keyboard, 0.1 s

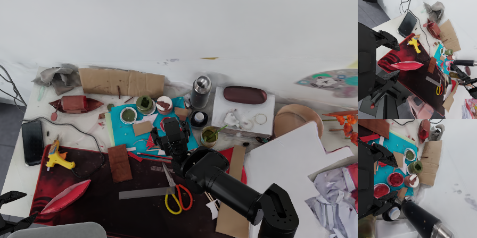R -43 1149 292, -20 71 68, 96 1 28, 84. L -496 1089 -2, 49 79 36, 59 0 -80, 71. Camera 1207, 0 96 26, 100 0 0

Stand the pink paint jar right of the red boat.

R> a1 f6 w2
